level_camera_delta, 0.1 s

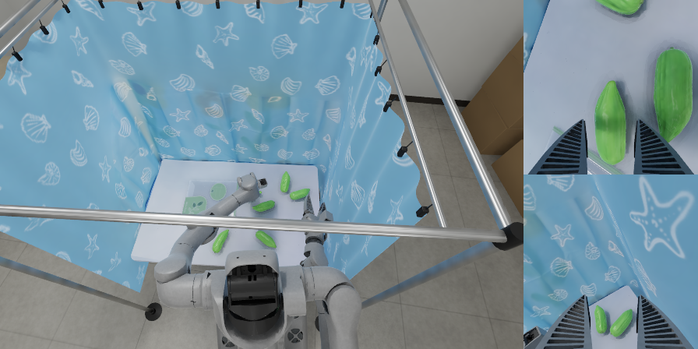R 218 1073 555, 16 37 92, 85 42 -32, 71. L -89 1355 747, -2 95 31, 37 30 -88, 70. Camera 1417, -2 84 55, 100 2 0

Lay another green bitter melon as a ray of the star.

R500500500500500500501 L503508504501501500501
